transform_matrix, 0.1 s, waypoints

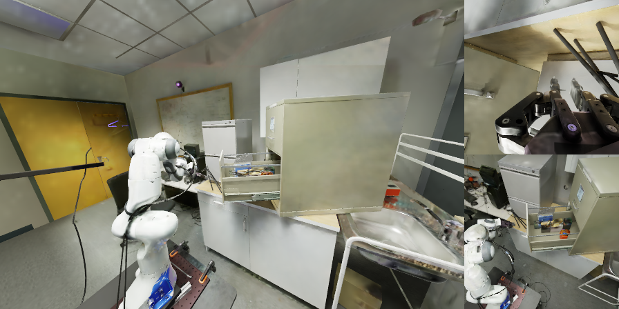R 606 263 187, 73 -47 -50, 44 88 -18, 18. Camera -168 -561 658, 80 55 -24, 55 -83 -6
matrix: -0.531 0.437 0.727 0.606 0.086 0.880 -0.466 0.263 -0.843 -0.185 -0.505 0.187; gripper: 0.018

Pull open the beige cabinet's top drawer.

matrix: -0.376 0.691 0.617 0.586 0.522 0.708 -0.475 0.233 -0.765 0.144 -0.627 0.271
